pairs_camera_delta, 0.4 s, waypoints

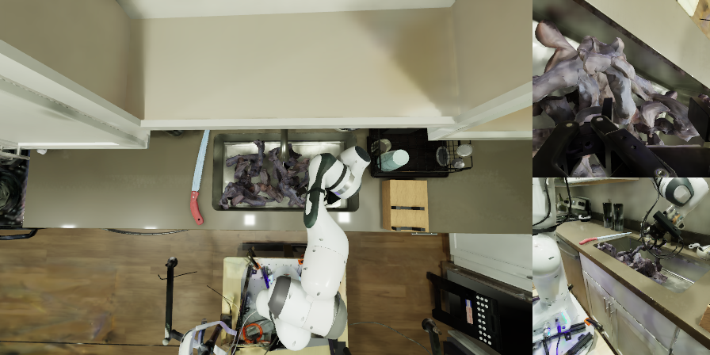R 164 64 1037, -46 42 78, -75 29 -59, 70. Camera 1150, -6 -10 -99

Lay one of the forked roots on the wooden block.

position x=+21 y=-22 z=+21 rotation rx=+0.7 ry=-10.5 rz=-4.8 grip=-1
